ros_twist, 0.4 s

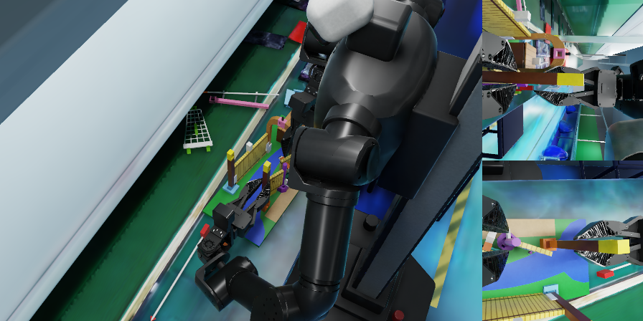R 161 -11 161, 10 50 -86, 98 -18 1, 20. L 187 101 157, -13 -99 -1, -99 13 0, 14. Camera -68 731 1265, 26 -50 -83, -89 -46 0

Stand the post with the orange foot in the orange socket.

right_twist: {linear: {x: 0.000, y: 0.000, z: 0.000}, angular: {x: 0.00, y: 0.00, z: 0.00}}
right_gripper: {position: 0.020}
left_twist: {linear: {x: 0.000, y: -0.002, z: -0.002}, angular: {x: -0.02, y: 0.01, z: 0.01}}
left_gripper: {position: 0.000}
